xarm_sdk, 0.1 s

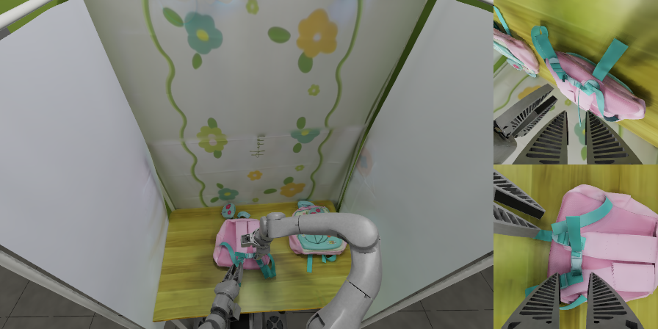R 428 -81 120, 11 14 -98, 99 9 12, 48. L 356 7 135, 87 -27 -42, -1 84 -55, 29. Camera -46 -18 1259, 68 -2 -73, -2 -100 1
right.set_servo_cartesian([427.6, -80.5, 120.3, 173.0, -7.2, 96.2])
right.set_gripper_position(343)
left.set_servo_cartesian([355.8, 6.8, 134.6, -127.5, 46.4, -136.2])
left.set_gripper_position(206)

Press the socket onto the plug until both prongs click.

finish()
